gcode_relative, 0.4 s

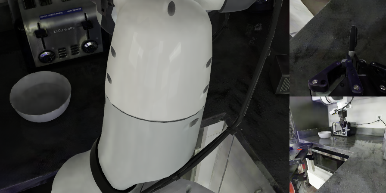R 501 205 123, 4 -2 -100, -16 99 -3, 11. Camera -216 -111 863, 60 29 -74, 43 -90 0

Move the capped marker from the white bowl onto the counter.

G91 G1 X53.3 Y-103.9 Z-21.4 A0.1 B-0.1 C-12.1 S0.0
